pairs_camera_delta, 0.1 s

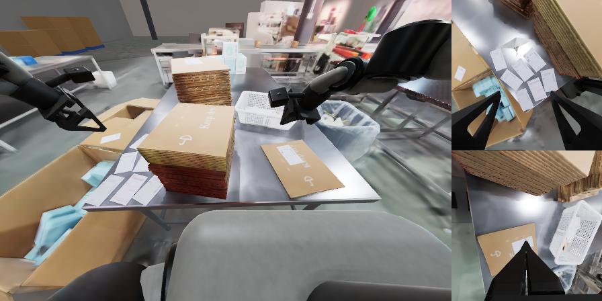R 193 -94 420, -26 40 88, -6 -92 39, 0. L -395 -87 379, 18 34 92, 79 51 -35, 88. Base. Camera 499, 0 -69 -72

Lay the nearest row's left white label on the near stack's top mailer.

R: position x=-25 y=-2 z=-13 rotation rx=-0.1 ry=+1.4 rz=+1.6 | L: position x=-45 y=+23 z=+8 rotation rx=+0.7 ry=-3.1 rz=-6.8 grip=+1 | base forward=+0 left=+0 turn_left=+0.0
